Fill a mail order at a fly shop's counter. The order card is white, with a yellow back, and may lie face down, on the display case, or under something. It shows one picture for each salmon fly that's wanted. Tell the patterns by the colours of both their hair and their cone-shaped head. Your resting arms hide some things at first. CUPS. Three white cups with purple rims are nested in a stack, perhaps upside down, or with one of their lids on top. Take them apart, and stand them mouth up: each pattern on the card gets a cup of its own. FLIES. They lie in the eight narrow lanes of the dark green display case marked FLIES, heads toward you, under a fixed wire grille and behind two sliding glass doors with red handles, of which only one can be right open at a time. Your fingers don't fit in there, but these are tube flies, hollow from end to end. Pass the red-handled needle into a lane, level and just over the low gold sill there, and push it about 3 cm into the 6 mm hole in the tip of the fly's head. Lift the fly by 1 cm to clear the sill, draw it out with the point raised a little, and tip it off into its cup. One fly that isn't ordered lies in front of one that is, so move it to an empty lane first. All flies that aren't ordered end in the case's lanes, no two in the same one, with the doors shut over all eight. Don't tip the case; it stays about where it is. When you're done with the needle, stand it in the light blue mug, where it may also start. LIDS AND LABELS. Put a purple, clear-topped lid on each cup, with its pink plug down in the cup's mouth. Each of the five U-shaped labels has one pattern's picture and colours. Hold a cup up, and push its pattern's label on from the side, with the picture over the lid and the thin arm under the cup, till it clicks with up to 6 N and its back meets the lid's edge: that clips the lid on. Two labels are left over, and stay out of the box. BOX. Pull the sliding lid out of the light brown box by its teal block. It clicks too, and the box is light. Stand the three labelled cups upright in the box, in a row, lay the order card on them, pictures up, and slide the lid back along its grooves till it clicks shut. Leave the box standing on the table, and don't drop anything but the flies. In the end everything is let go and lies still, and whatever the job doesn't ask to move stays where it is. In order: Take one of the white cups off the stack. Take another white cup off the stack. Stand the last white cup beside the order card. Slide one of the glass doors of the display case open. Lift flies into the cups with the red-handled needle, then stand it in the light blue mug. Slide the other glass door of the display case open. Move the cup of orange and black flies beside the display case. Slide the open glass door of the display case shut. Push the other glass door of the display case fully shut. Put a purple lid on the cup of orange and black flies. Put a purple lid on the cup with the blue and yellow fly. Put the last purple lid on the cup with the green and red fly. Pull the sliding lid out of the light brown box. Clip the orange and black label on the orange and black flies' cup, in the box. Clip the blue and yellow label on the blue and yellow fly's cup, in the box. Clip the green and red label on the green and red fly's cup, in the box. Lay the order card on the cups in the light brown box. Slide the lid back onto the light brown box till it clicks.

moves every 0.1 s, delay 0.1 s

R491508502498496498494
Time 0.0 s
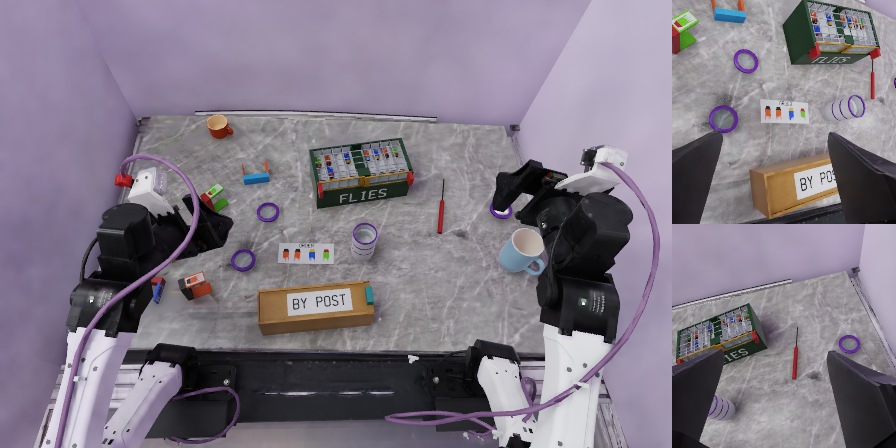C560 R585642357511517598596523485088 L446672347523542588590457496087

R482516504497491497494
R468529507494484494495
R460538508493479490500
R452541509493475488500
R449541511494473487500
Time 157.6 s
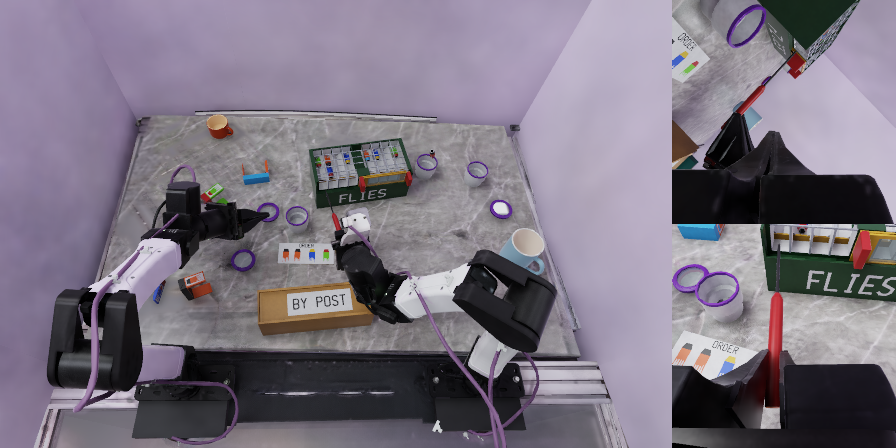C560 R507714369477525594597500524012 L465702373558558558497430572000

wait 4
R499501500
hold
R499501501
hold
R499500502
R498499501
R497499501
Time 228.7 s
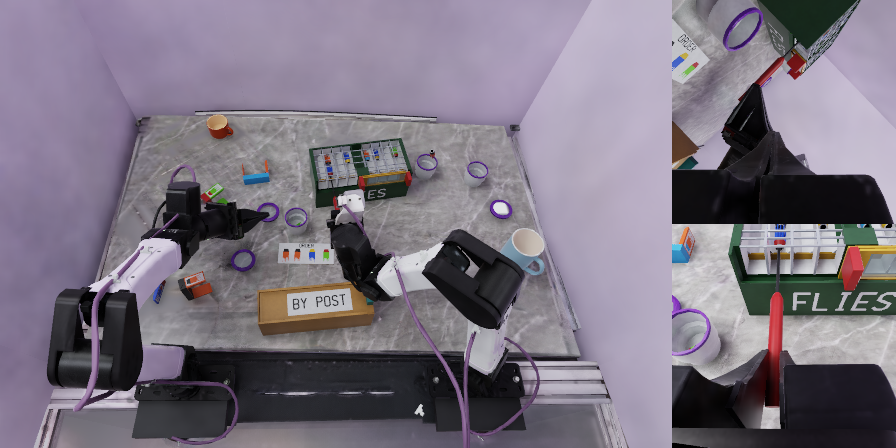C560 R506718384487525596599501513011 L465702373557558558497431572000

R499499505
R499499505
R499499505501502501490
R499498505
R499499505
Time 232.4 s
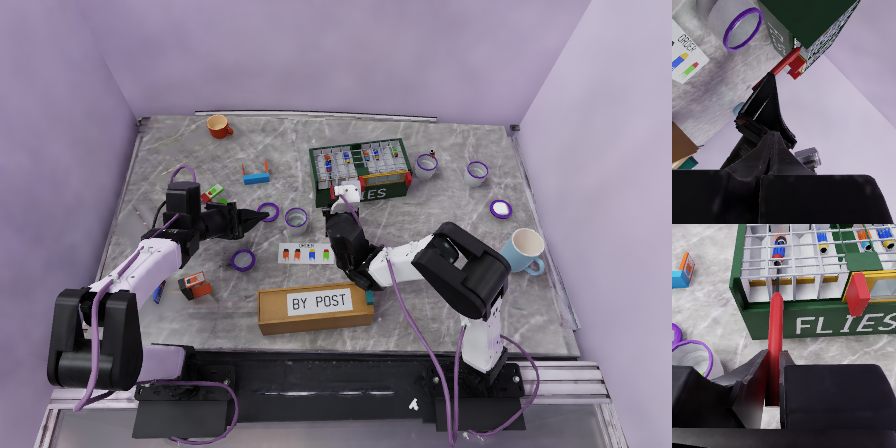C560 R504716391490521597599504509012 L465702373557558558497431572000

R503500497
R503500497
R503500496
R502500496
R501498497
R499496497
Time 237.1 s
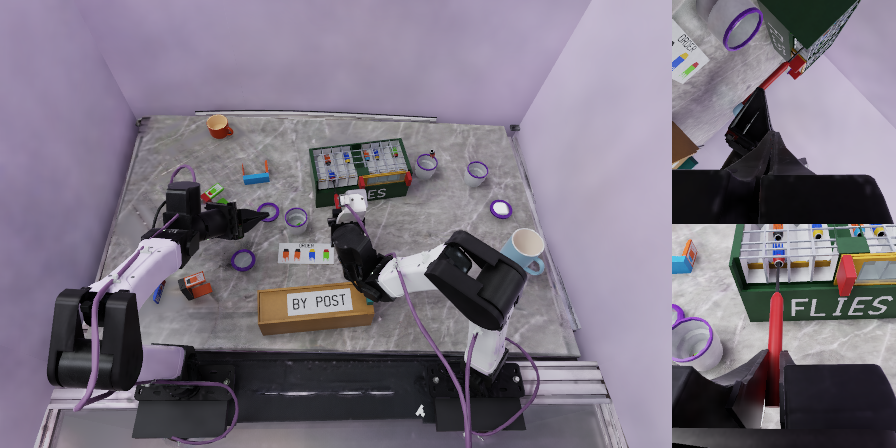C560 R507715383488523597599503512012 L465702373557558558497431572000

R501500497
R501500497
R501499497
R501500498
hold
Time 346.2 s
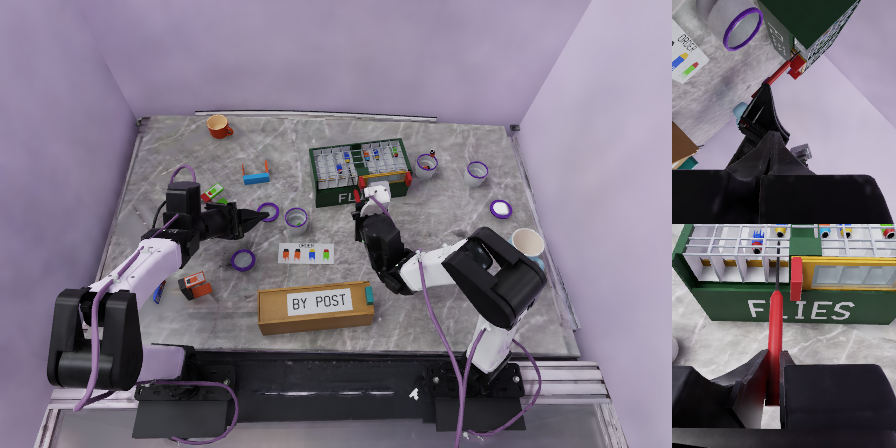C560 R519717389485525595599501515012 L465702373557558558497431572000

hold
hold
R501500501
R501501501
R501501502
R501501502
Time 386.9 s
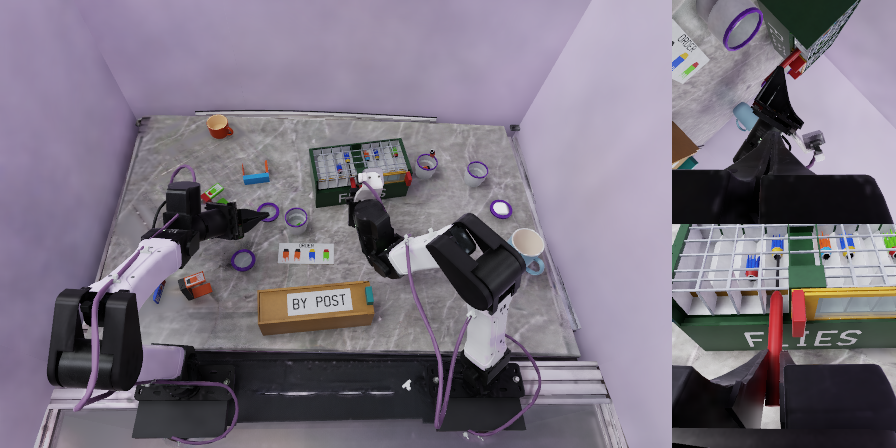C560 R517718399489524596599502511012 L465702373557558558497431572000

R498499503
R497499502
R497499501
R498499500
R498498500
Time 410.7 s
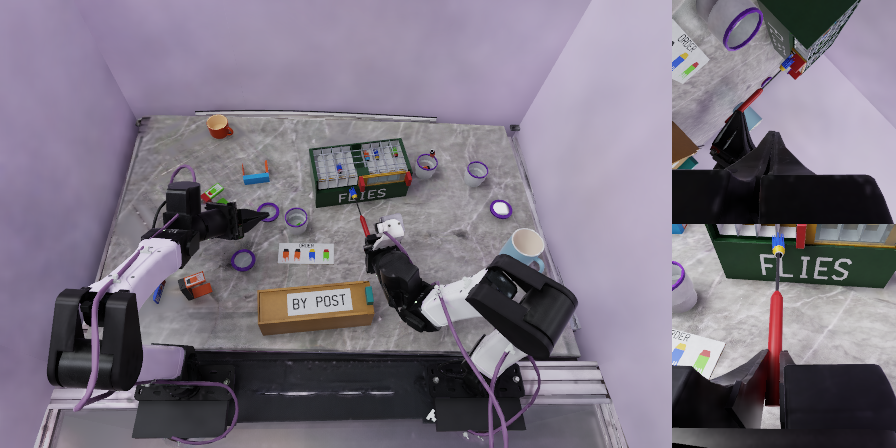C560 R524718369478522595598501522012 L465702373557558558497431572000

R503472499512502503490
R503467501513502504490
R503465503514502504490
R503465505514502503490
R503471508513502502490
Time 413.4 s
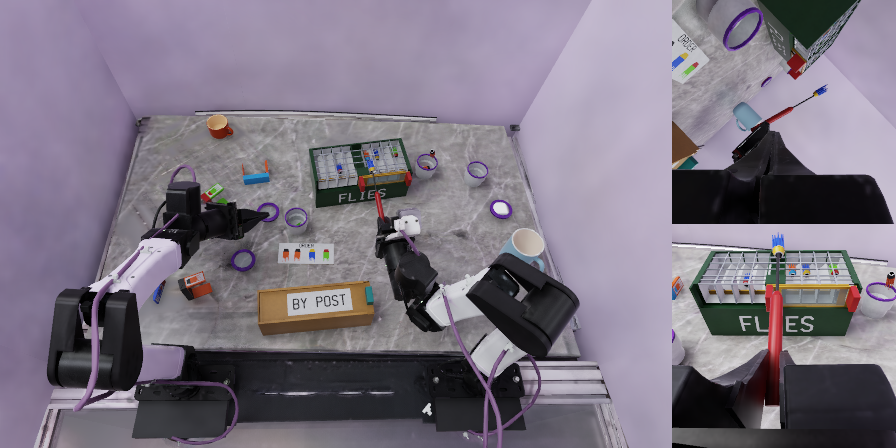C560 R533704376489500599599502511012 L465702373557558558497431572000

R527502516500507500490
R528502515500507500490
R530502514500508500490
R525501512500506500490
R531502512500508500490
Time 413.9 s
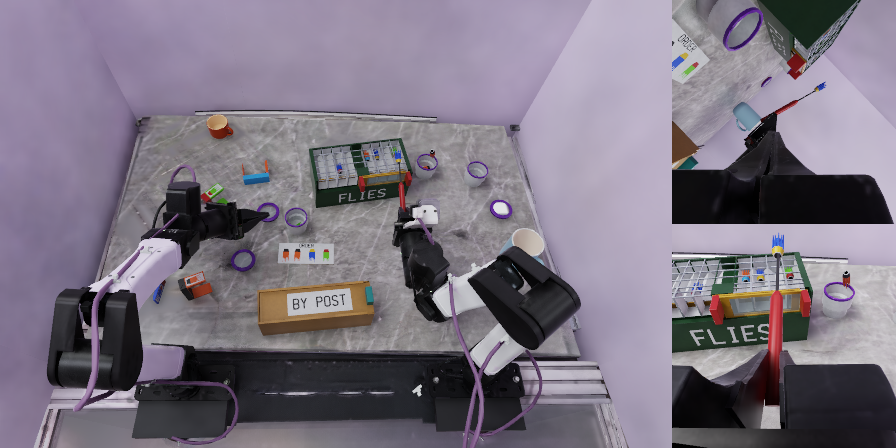C560 R545704383501500600600502499012 L465702373557558558497431572000

R531501512500508501490
R526501510500506501490
R531502510500508500490
R532502510500508501490
R527502508500506501490
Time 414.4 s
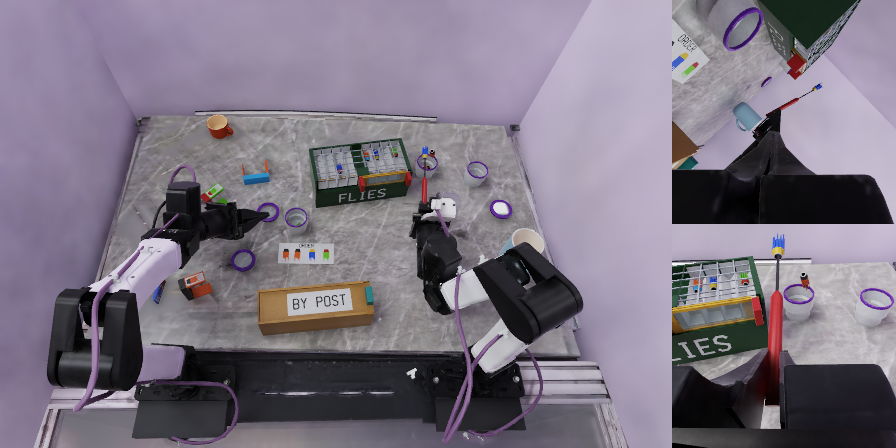C560 R558705387513500599599502487012 L465702373557558558497431572000

R532502508500508501490
R533501507500508501490
R527501506500506501490
R532501505500507501490
R533502504500507501490
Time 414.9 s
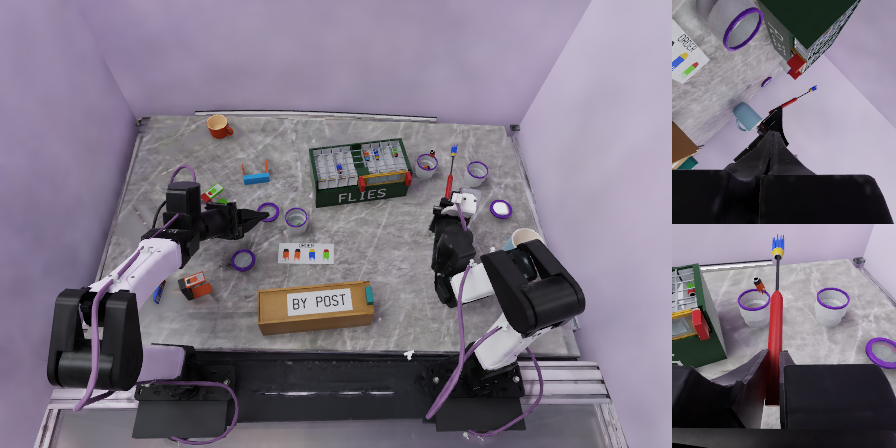C560 R573706390526501597597502474012 L465702373557558558497431572000

R527502503500506501490
R531503502500508501490
R528503502500506501490
R527503502500506501490
R522509501499505502490
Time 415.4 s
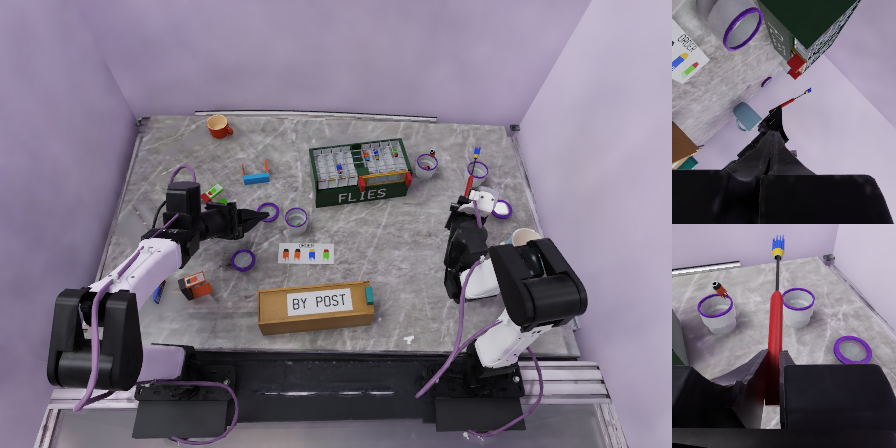C560 R587707391537502593593501463012 L465702373557558558497431572000

R510514501498502502490
R503513501
R501512500498500503490
R500508500498500504490
R499508500498500504490
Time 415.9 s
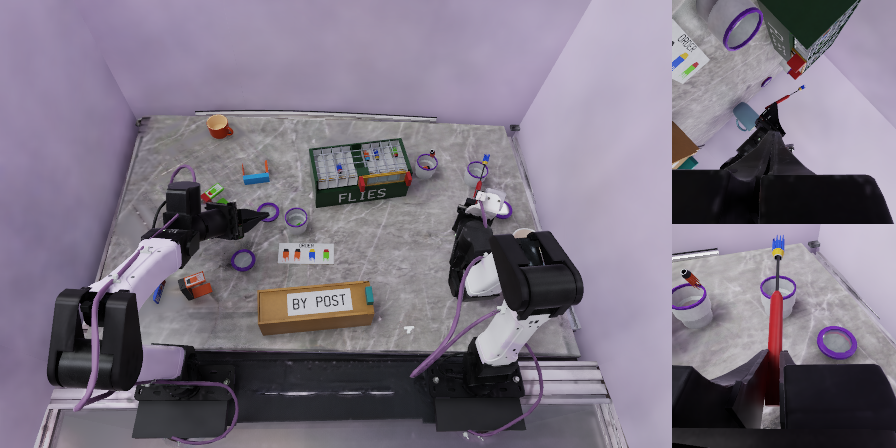C560 R589712392538506592592499462012 L465702373557558558497431572000

R499509500498500504490
R499511499495500504490
R499513498493500504490
R500512498492500504490
R500510498492500504490
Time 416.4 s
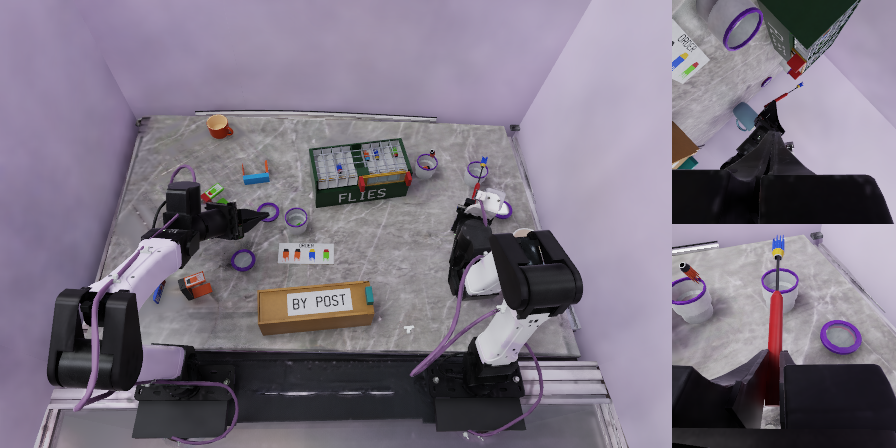C560 R589715392538510592592500462012 L465702373557558558497431572000

R500507498493500505490
R499506498493501505490
R499505497494501504490
R499505497495501503490
R500503497497501503490
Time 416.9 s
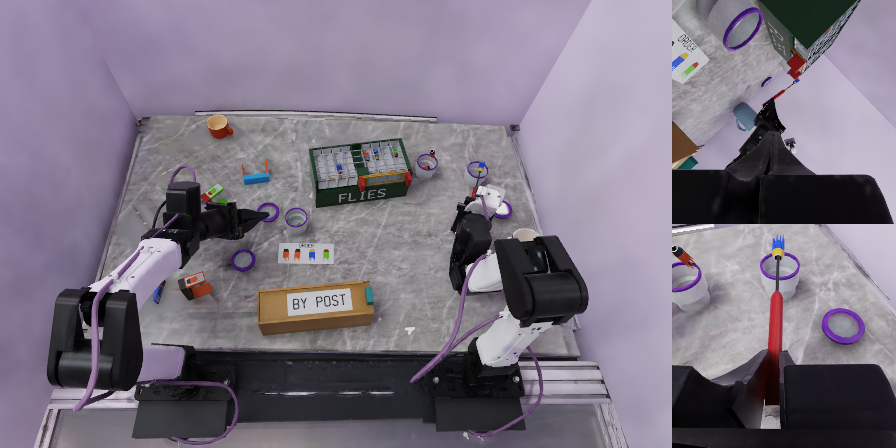C560 R589717392538518591592499462012 L465702373557558558497431572000

R500501497499500503490
R500499498
R500497498
R500497498
hold
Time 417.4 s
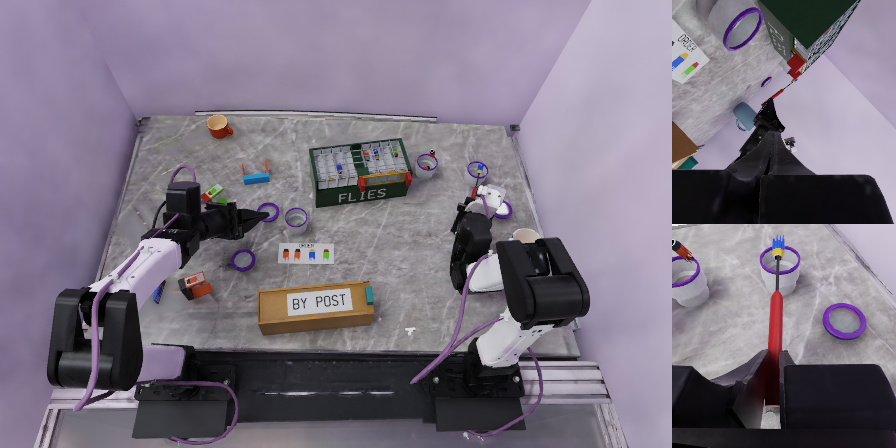C560 R589717392537520591592501462012 L465702373557558558497431572000

R500502498
R500503498
R500504498
R501504498
R501503498
R501503498
R500503498
R500503499
R500503498
R500503499
R500502499
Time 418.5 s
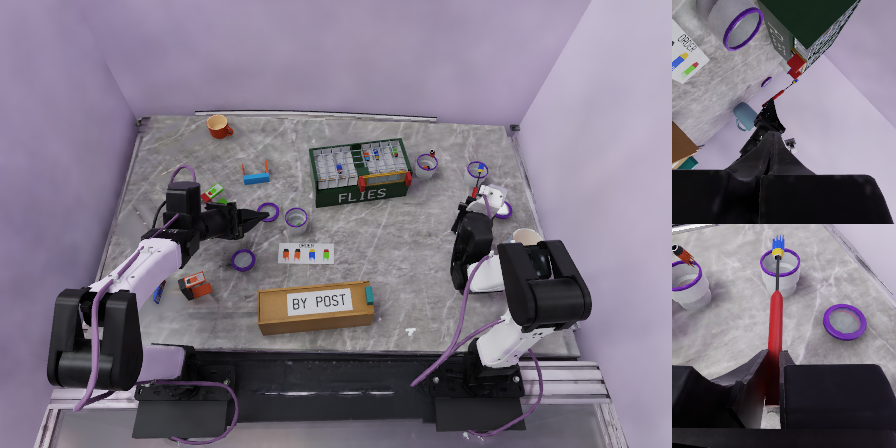C560 R589717391537520591592502462012 L465702373557558558497431572000

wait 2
R500501500498500500490
R499502501496500501490
R499502501495500501490
R499499502495500502490
R499493505497500503490
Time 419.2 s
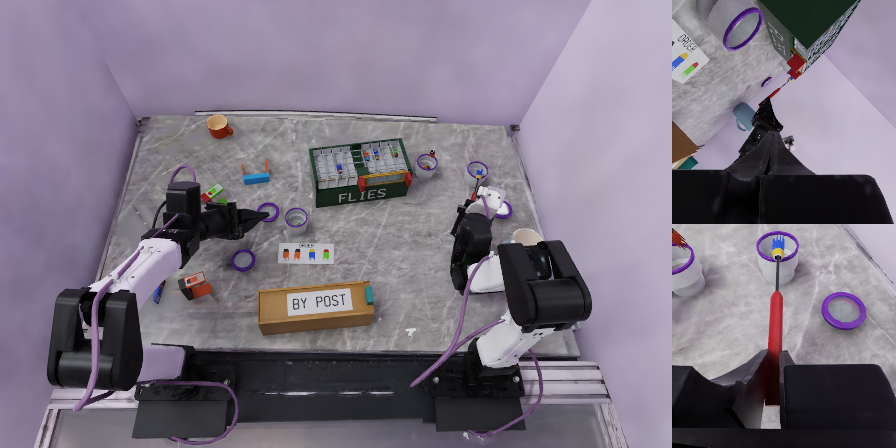C560 R589721390537526589592499462012 L465702373557558558497431572000

R499489508498501503490
R499489509498501503490
R499490508497501503490
R499491507496501503490
R499491507496500504490
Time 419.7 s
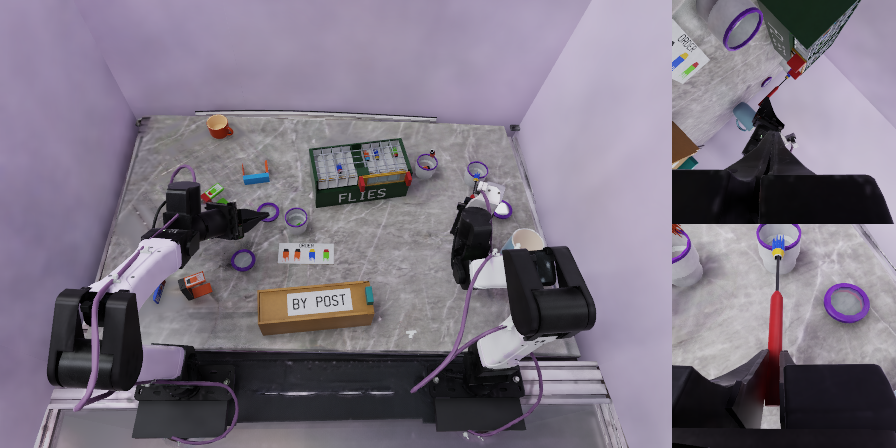C560 R589721390536533587592499462012 L465702373557558558497431572000

R499490507498500503490
R500491506
R499492504
R499492504
R499492504
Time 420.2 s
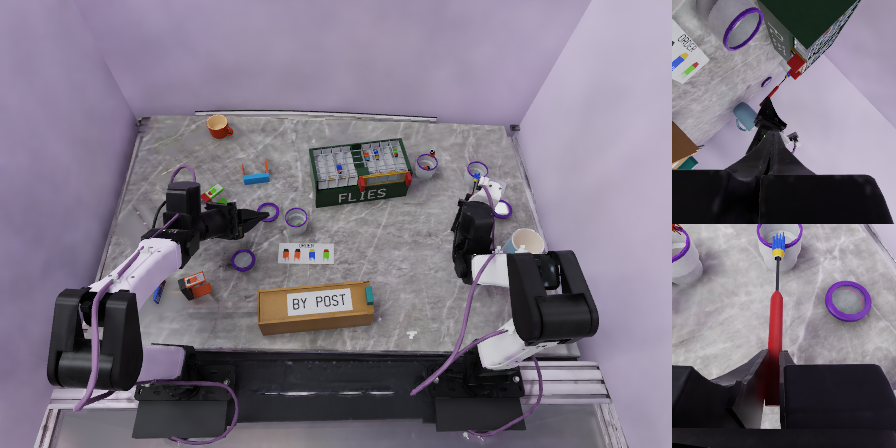C560 R589720391536536586592499462012 L465702373557558558497431572000

R500493504
R500494504
R500494503
R500495503
R500495502
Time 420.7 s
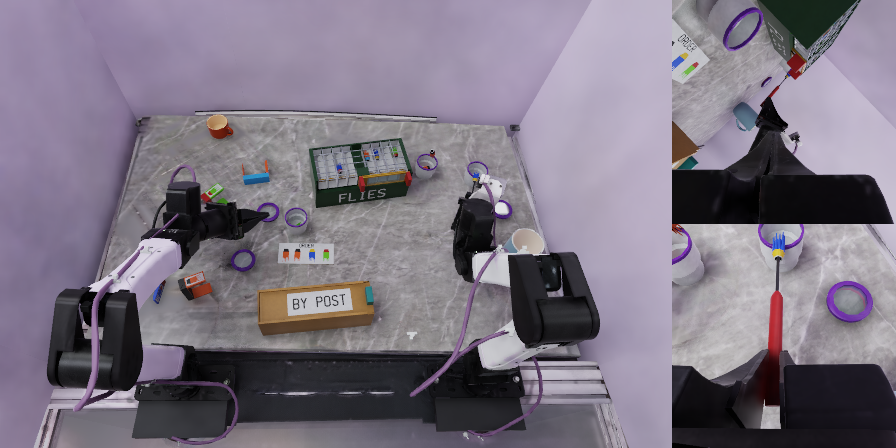C560 R589720392535537586593500462012 L465702373557558558497431572000

R500496502
R500497502
R500497502
R500497502
R500497502
R500497502
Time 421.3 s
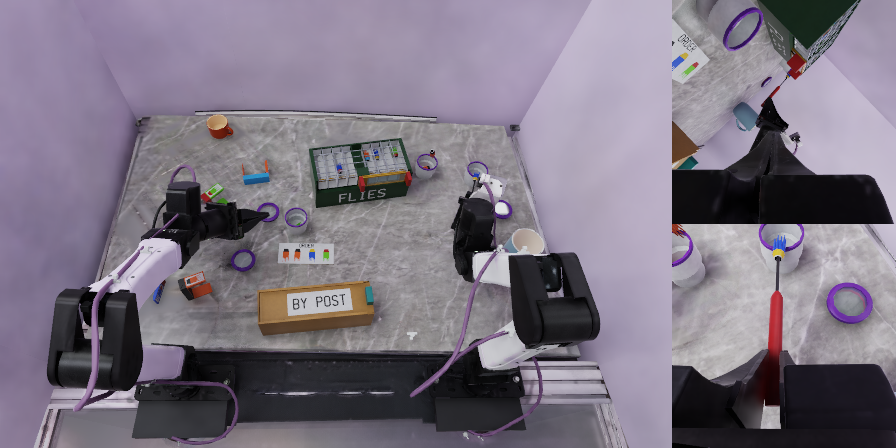C560 R588719392535537586593500462012 L465702373557558558497431572000

R500498501
hold
hold
hold
hold
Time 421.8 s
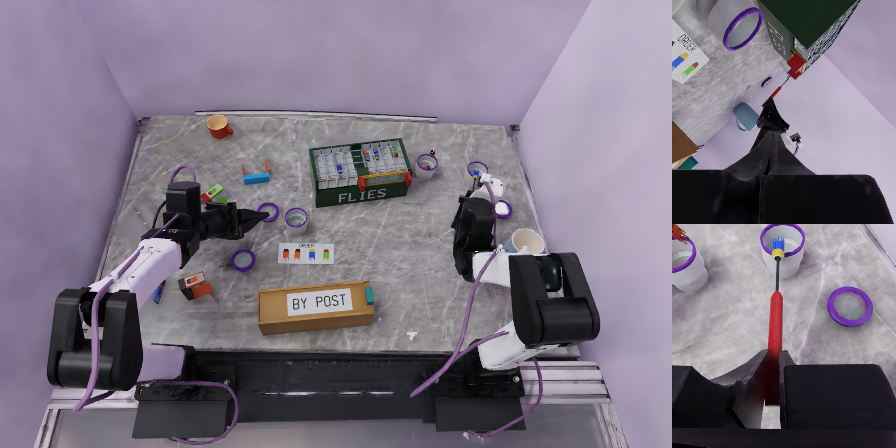C560 R588718392535535587593501462012 L465702373557558558497431572000

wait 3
R501501499
R500500500498500500490
R501499500497501501490
R501499500497501501490
R501499500496501501490
R501501498496500501490
R501502498495500501490
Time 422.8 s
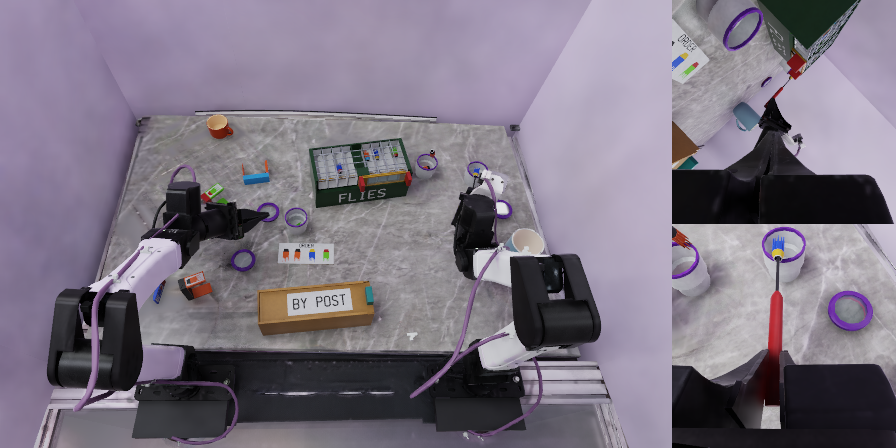C560 R588717393535536586592501462012 L465702373557558558497431572000

R502502498495500501490
R501501498495500502490
R501501498495500502490
R500502498494500502490
R500503498494499502490
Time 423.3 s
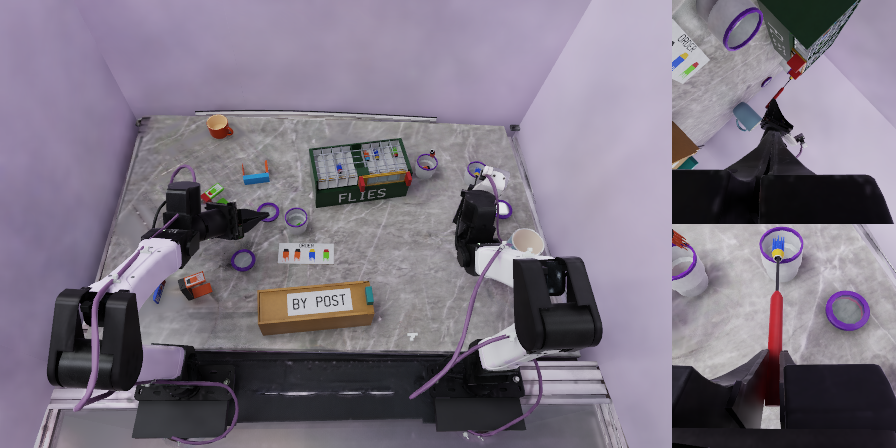C560 R589716394536538585592500461012 L465702373557558558497431572000

R500503498494499502490
R500503497494499502490
R499503497495499502490
R499502498495499502490
R499502498495500502490
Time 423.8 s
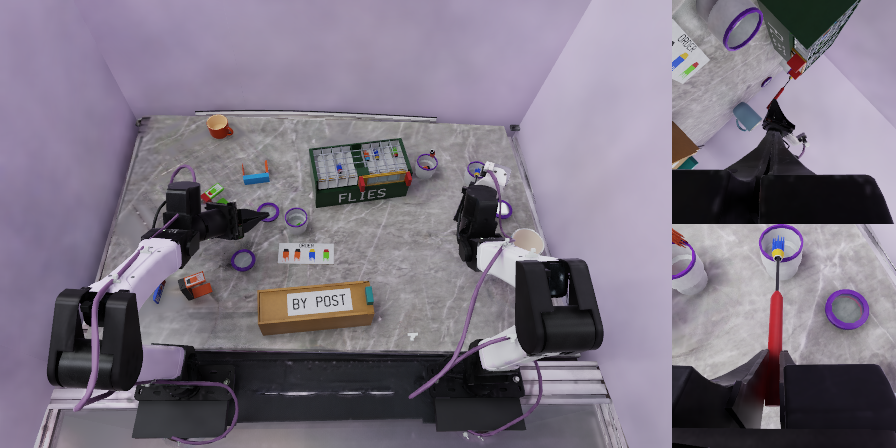C560 R589715394535542584592500461012 L465702373557558558497431572000

R500501498494500502490
R500500498495500502490
R500501498495500502490
R500502497494499502490
R500502497494499502490
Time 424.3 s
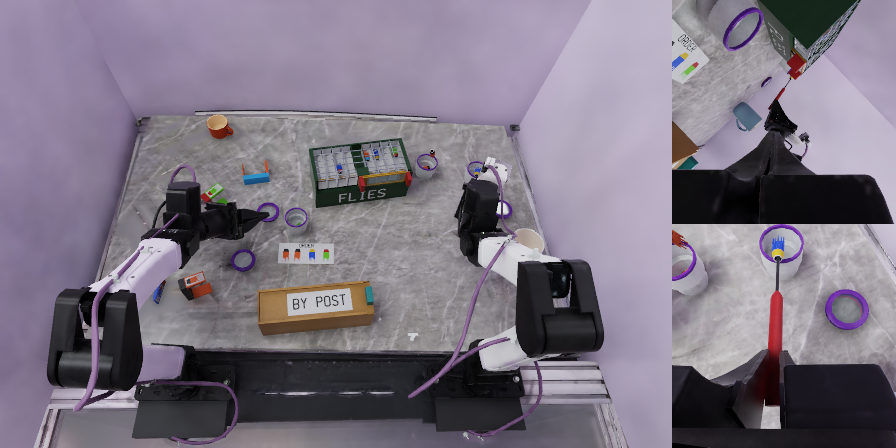C560 R589714395535545582592500461012 L465702373557558558497431572000

R500502498494499502490
R500501497494499503490
R500502497494499503490
R500502497494500503490
R499502497494500502490
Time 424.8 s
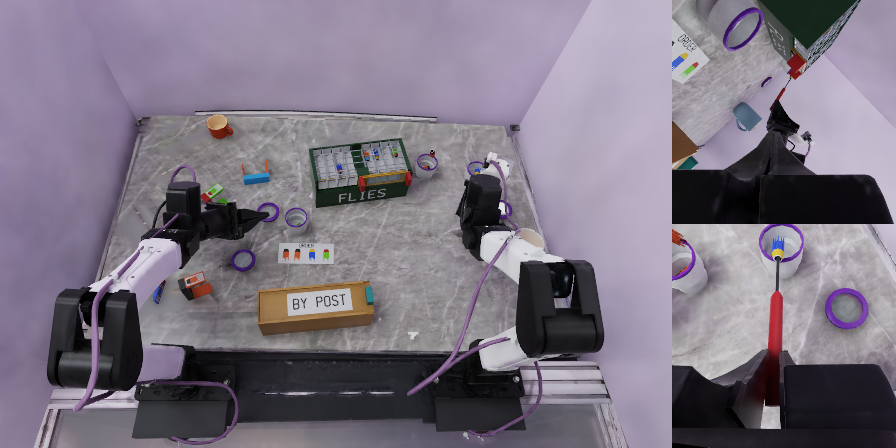C560 R590713395534548581592500461012 L465702373557558558497431572000

R499501497494500502490
R499501497494499502490
R499502497494499502490
R500503496494499502490
R500503496494500502490
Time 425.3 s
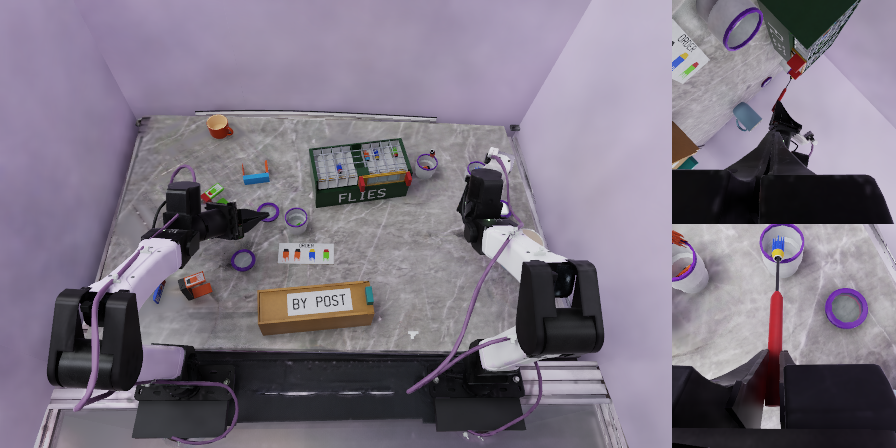C560 R590712396534551579592499461012 L465702373557558558497431572000

R500503496494500503490
R500502497494500503490
R500502497493499503490
R500503496493499502490
R499504496493499502490
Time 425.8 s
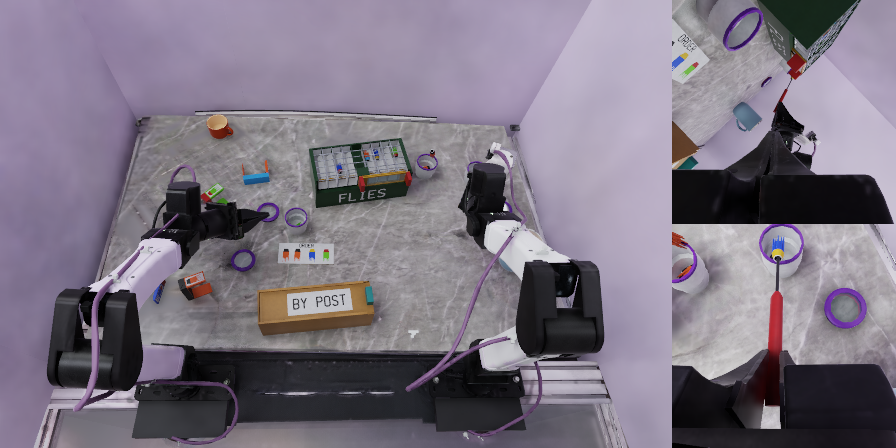C560 R590710396533553578592500461012 L465702373557558558497431572000

R499506496492499502490
R500506496492500503490
R500505497492500503490
R501507497491500503490
R500509497489500503490
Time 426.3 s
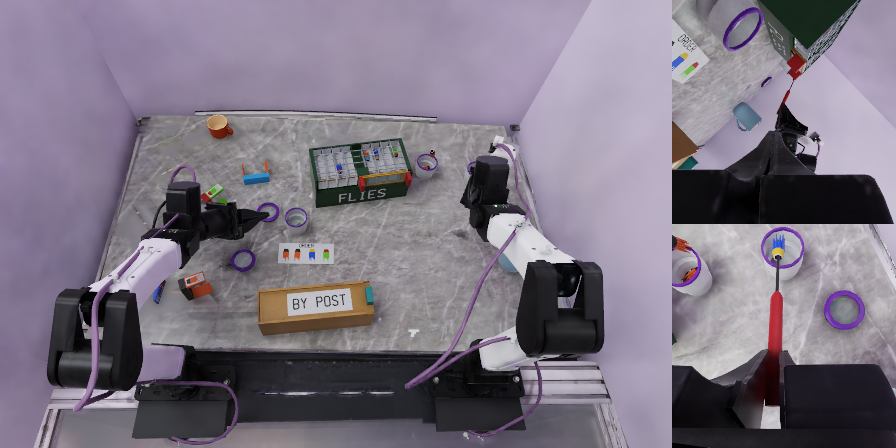C560 R590707397532556577592500461012 L465702373557558558497431572000

R501510497489499503490
R500511497488499503490
R501512495488499504490
R500512496488499504490
R500512496488500504490
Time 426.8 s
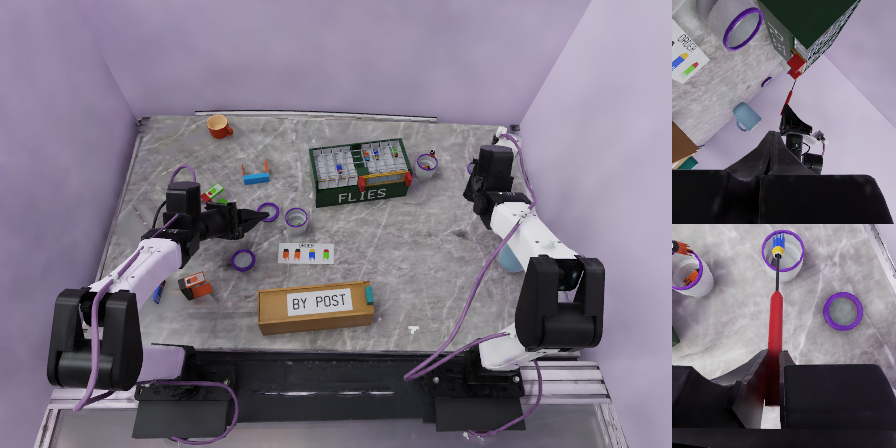C560 R591705399531561573592500461012 L465702373557558558497431572000

R500511496488500503490
R499512494489500503490
R499514492490499502490
R499516491491499502490
R499516492492500502490
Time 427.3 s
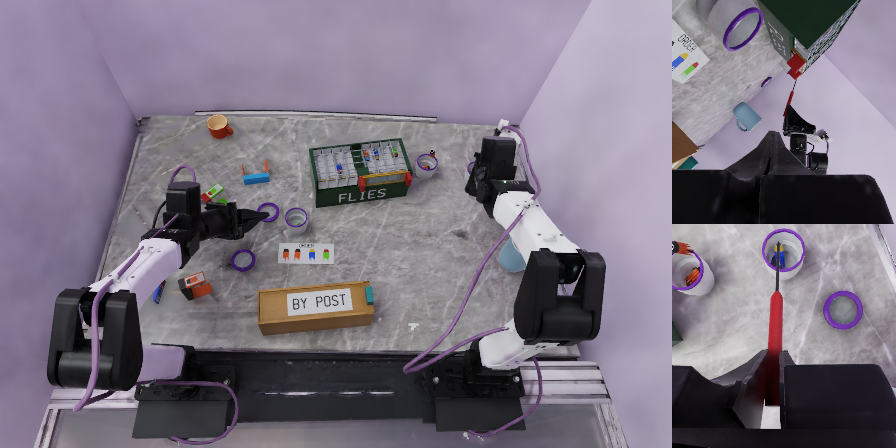C560 R591704400530565570592500462012 L465702373557558558497431572000

R500514493493500502490
R500513494494500502490
R500511495495500501490
R499507497497500501490
R499503499
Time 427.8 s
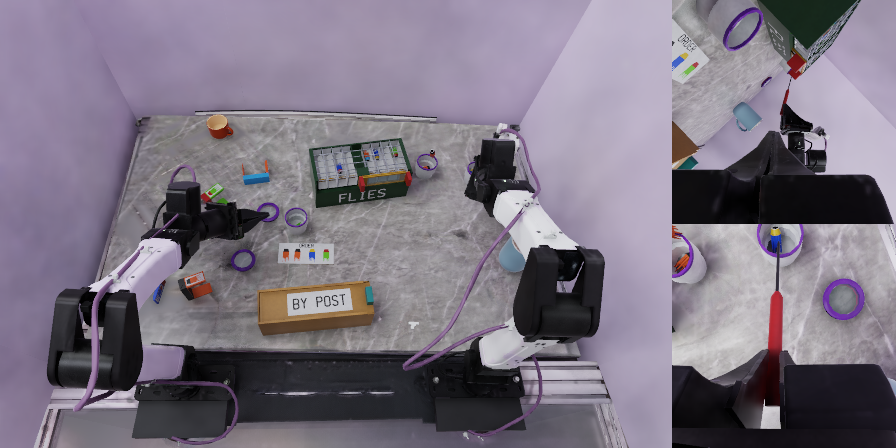C560 R591708398529569567592499461012 L465702373557558558497431572000

hold
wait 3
R497492497
R495486492
R494474482499498498490
R496462473498497496490
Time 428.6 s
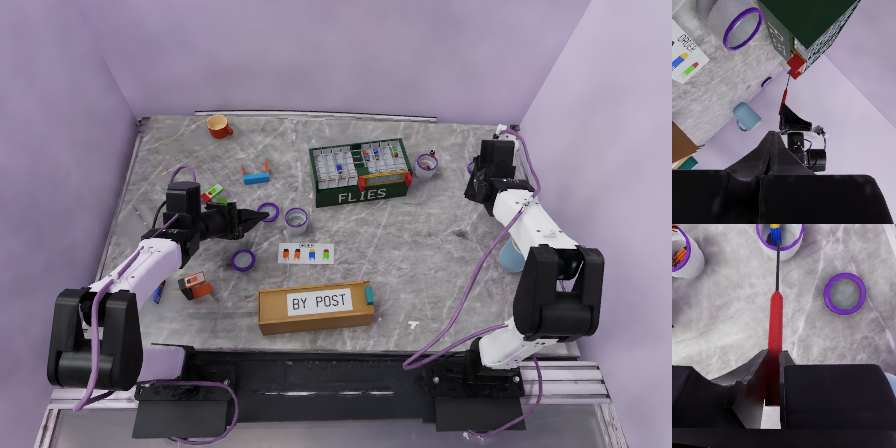C560 R591708397528571565592499461012 L465702373557558558497431572000

R502450459494493489490
R508446448489488482490
R514452437482484475490
R520461429477482471490
R523473422473480467490
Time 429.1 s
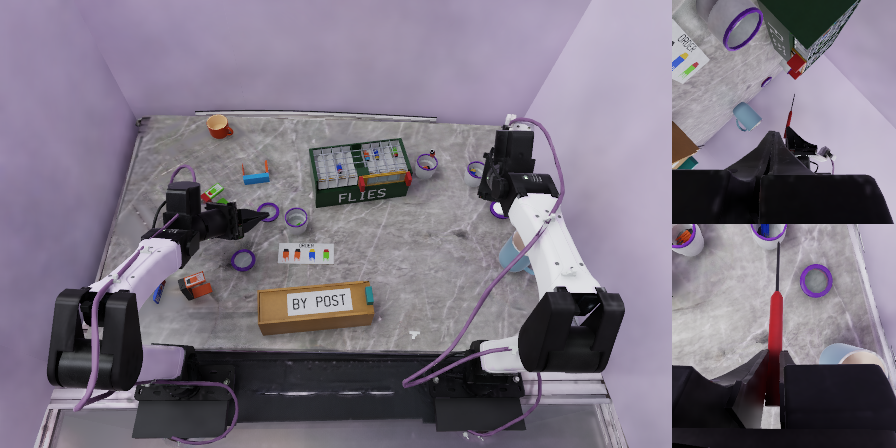C560 R592689385531570564594486470012 L465702373557558558497431572000

R525480417470479465490
R526489415469478464490
R528494416469478463490
R526501426472480466490
R525508433473483469490
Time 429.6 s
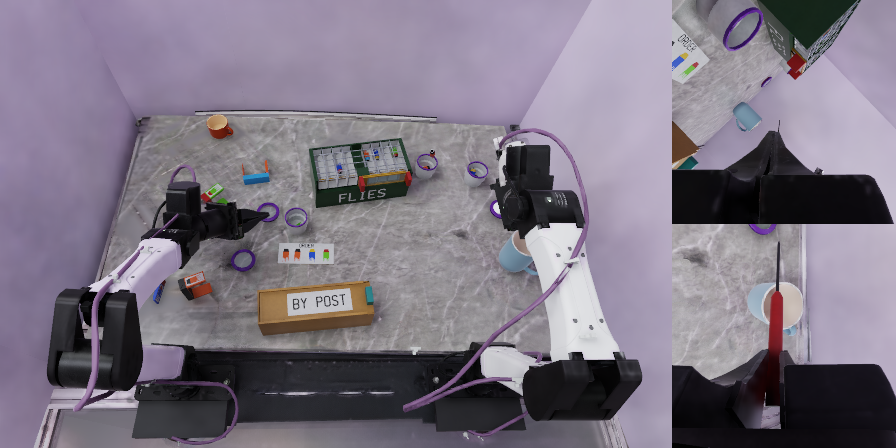C560 R598681359542572555587450499012 L465702373557558558497431572000

R518510455479488477490
R513509472484493484490
R509508485489496489490
R506508490492498492490
R505508492493498494490
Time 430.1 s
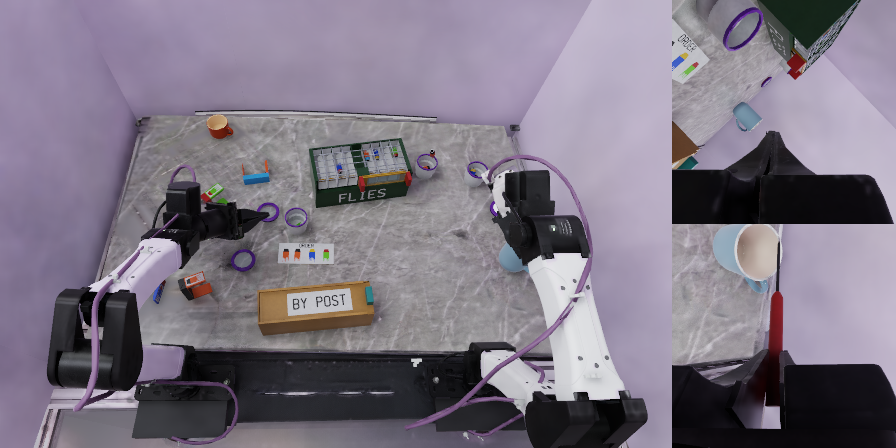C560 R602681347550572549575436517012 L465702373557558558497431572000

R505508492493499494490
R504507493494499495490
R503504495497499497490
R502501498
hold
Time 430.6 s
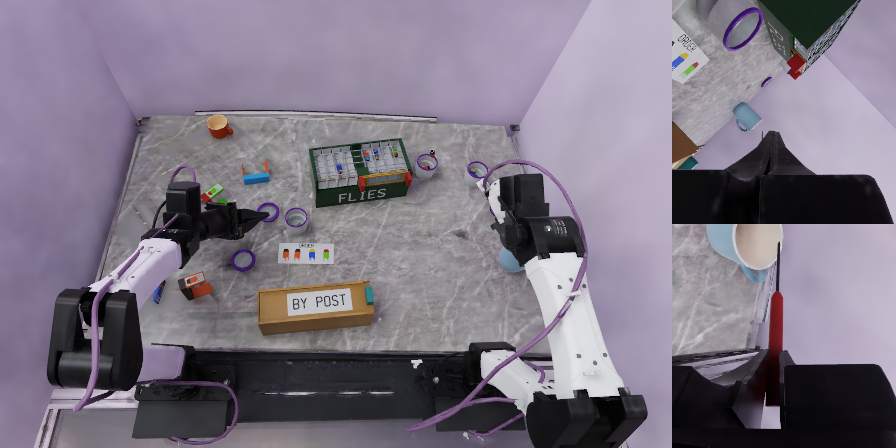C560 R603684345553572545571434523012 L465702373557558558497431572000

hold
hold
hold
hold
hold
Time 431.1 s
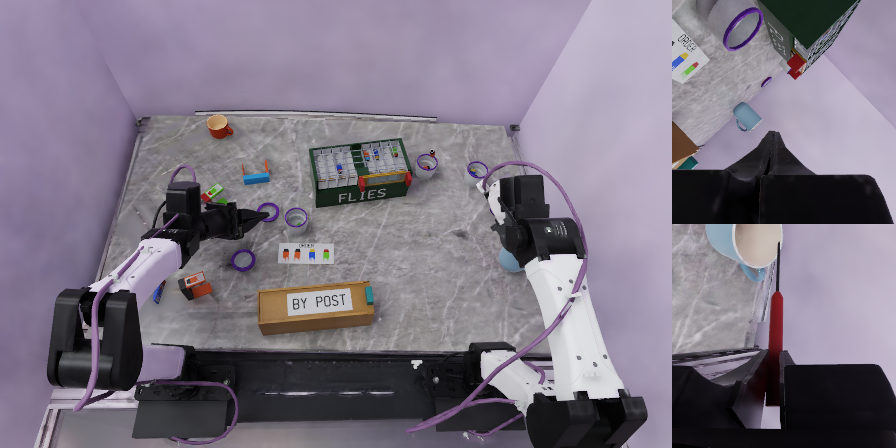C560 R603684344553572545571433523012 L465702373557558558497431572000

hold
R501505505498501502490
R503510508494501504490
R506518514490501506490
R506523519488500509490
R504522523488498511490
R503519527489497512490
R503517529489497512490
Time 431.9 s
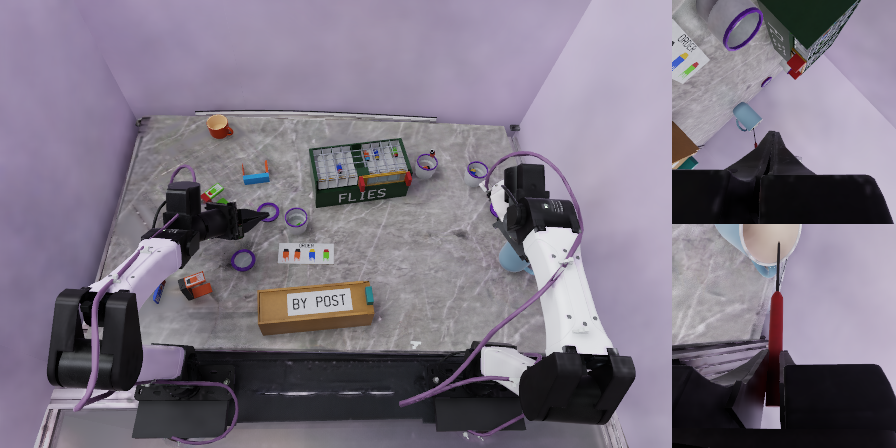C560 R608693348549582529576443531012 L465702373557558558497431572000

R504518528489497513490
R503519524490497512490
R502519519491497511490
R499513513494497509490
R498511512496497508490
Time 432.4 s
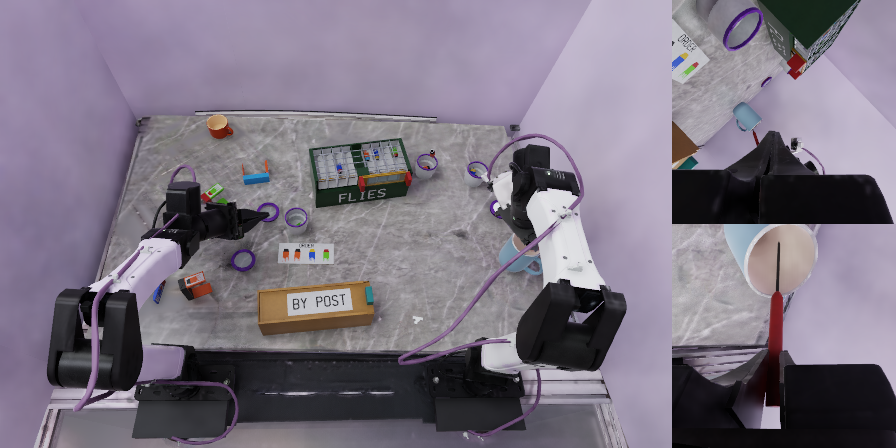C560 R611701355541590516581456539012 L465702373557558558497431572000

R498509510497498507490
R498509510497499506490
R498508509497499506490
R498507509498499505490
R499506508498499505490
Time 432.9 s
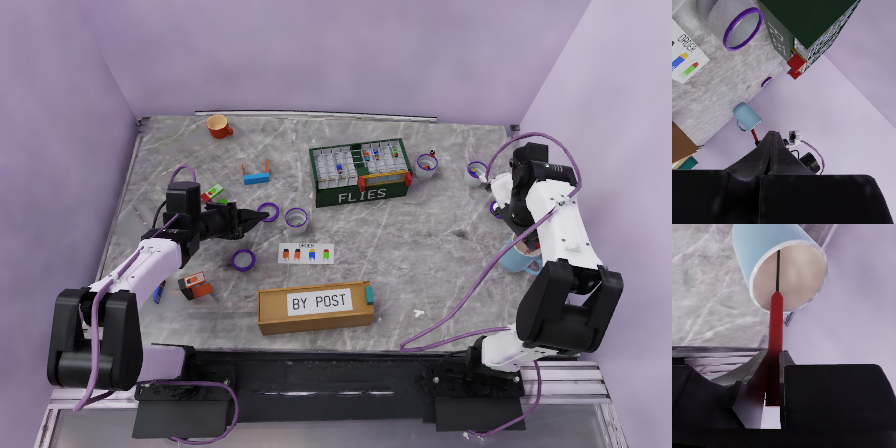C560 R611705357537592512582462542012 L465702373557558558497431572000

R499506508498499505490
R499507509498499506490
R499506508499499505490
R498503507500499505490
R497501506501500504490
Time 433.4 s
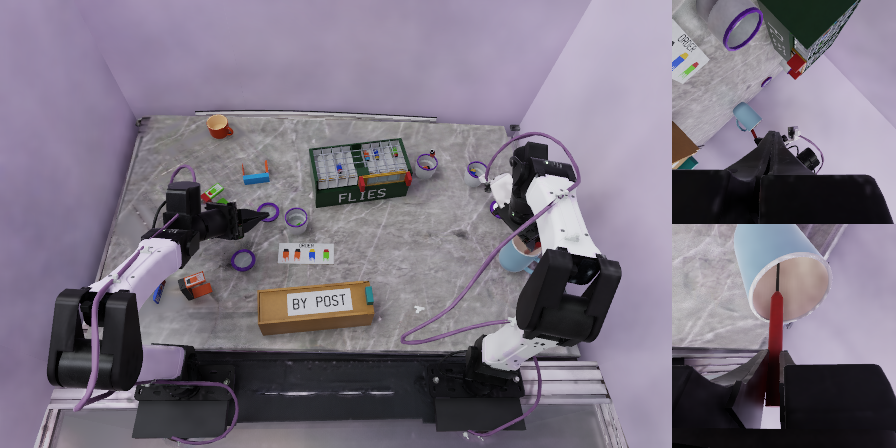C560 R612707358535593509583464544012 L465702373557558558497431572000

R497500505501500504490
R497500505501500504490
R497500505501500504490
R498500504500500503490
R498500502
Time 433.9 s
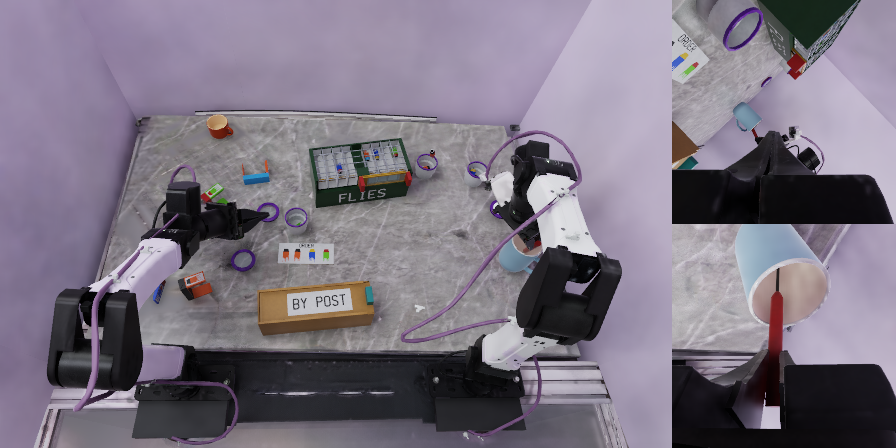C560 R611707359534594510583465543012 L465702373557558558497431572000

hold
R499500498
R499500497
R500500497
hold
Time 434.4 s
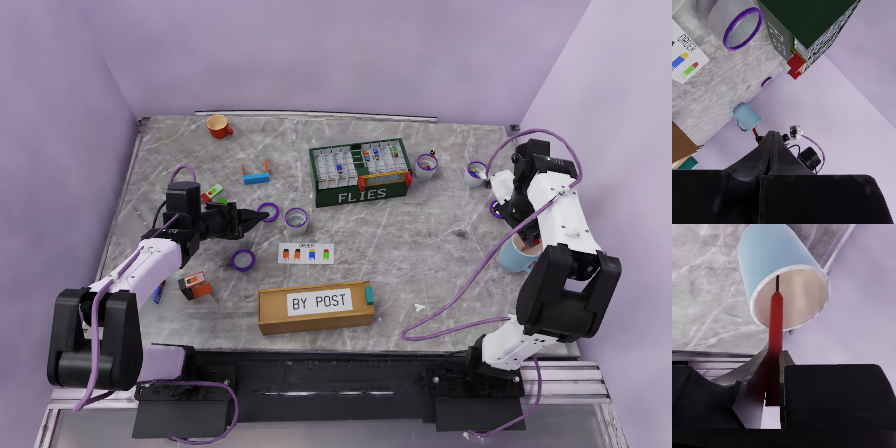C560 R611707360532594510584467543012 L465702373557558558497431572000

hold
R500500499500500500526
R500500500500500500526
R500500500500500500524
hold
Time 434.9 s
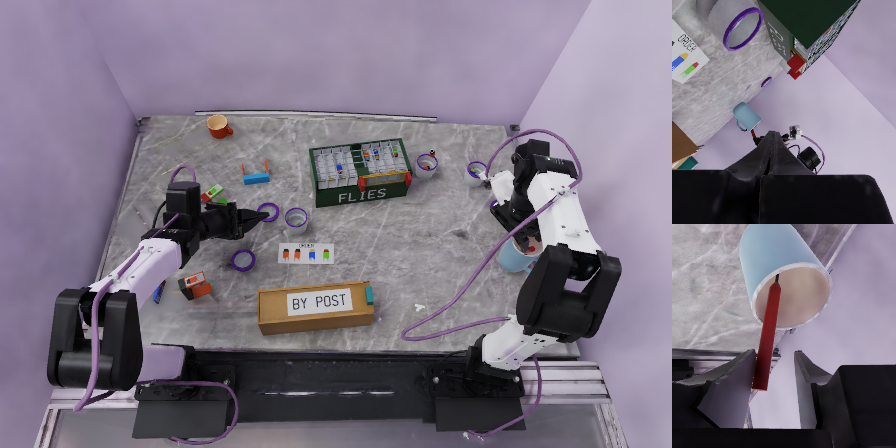C560 R611707359532594509584467543035 L465702373557558558497431572000

hold
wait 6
R495485499
R490470498
R486457496
R483453493
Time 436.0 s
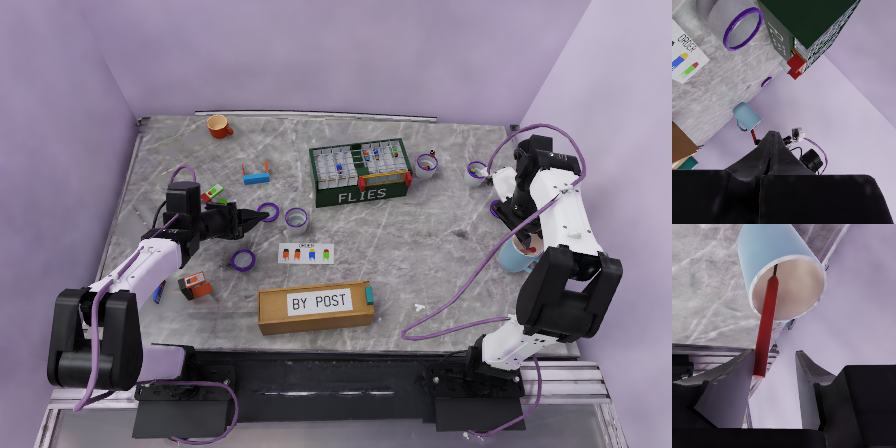C560 R611700360532594511584466543036 L465702373557558558497431572000

R485469490
R489484488497501500500
R487501502500503502506
R482508518505505504506
R482509525508505504500
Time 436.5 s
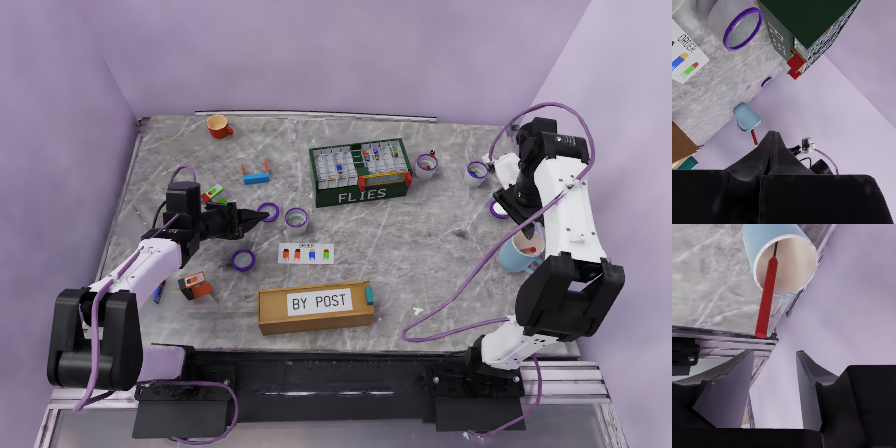C560 R607692359532594510584467543039 L465702373557558558497431572000

R479511535511506506500
R478512542514507507500
R475512549516508508500
R479510541514507507500
R478510542514507508500
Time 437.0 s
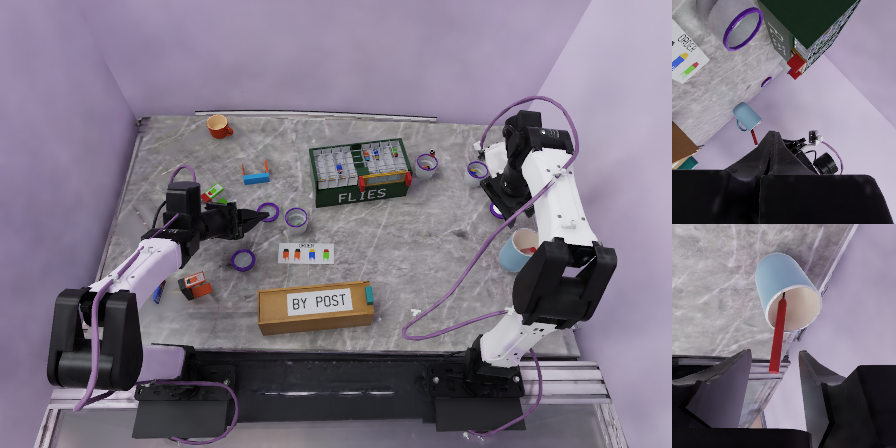C560 R601697372526595518589469535042 L465702373557558558497431572000

R477509543515508508500
R474510550517508509500
R477509542514506507500
R477509543515506508500
R477507546516507508500
